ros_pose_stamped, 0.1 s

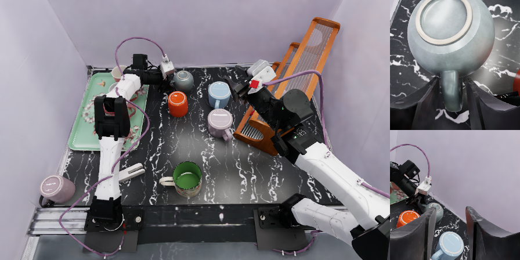R 325 -90 395, 76 61 23, 51 -78 37, 39. L 600 129 46, 34 -82 -46, -94 -30 -16, 34. Camera -126 17 852, 51 0 -86, -1 -100 -1
right_pose: {position: {x: 0.3246, y: -0.0898, z: 0.3952}, orientation: {x: -0.535, y: -0.313, z: -0.777, w: 0.111}}
right_gripper: {position: 0.0392}
left_pose: {position: {x: 0.6001, y: 0.1285, z: 0.0458}, orientation: {x: 0.664, y: -0.536, z: 0.458, w: 0.249}}
left_gripper: {position: 0.0343}

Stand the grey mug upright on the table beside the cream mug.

right_pose: {position: {x: 0.3235, y: -0.0908, z: 0.3944}, orientation: {x: -0.540, y: -0.313, z: -0.773, w: 0.111}}
right_gripper: {position: 0.0403}
left_pose: {position: {x: 0.6002, y: 0.1299, z: 0.0285}, orientation: {x: 0.672, y: -0.536, z: 0.449, w: 0.245}}
left_gripper: {position: 0.0350}
